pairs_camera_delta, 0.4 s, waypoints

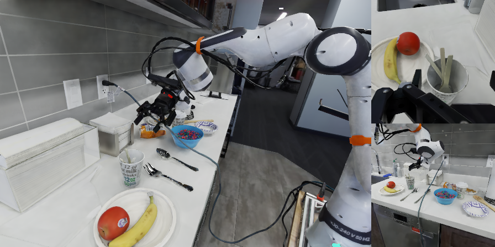R -146 16 632, -51 74 -45, -84 -29 46, 89. Camera 491, 11 -91 -40

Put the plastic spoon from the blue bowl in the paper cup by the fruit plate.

position x=-3 y=+0 z=+0 rotation rx=+0.0 ry=-0.1 rz=+0.5 grip=-1
